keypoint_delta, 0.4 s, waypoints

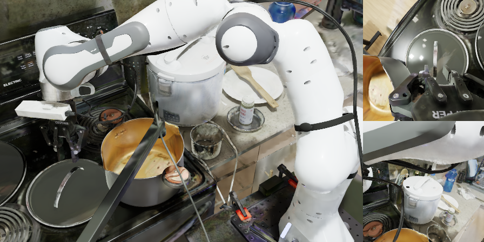R -314 809 737, 2 92 -39, -94 15 29, 40. Camera 928, 0 68 74, 100 1 0

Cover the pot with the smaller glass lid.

R490503486500498493492499498
